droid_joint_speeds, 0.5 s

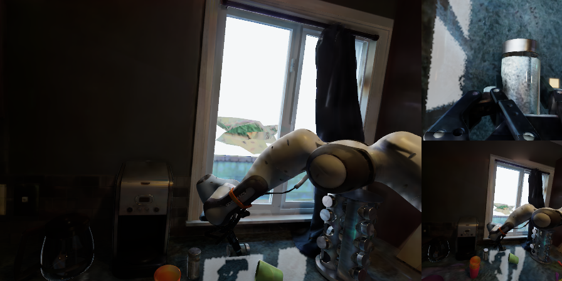R joints 14 55 -5 -75 -24 114 -50, 682 26 37, -14 -47 -87, -96 29 0, 44. Camera 47 586 563, 85 -52 -10, -51 -85 8

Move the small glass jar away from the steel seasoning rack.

[0.01, 0.07, 0.01, 0.07, 0.00, -0.01, 0.02, 0.95]
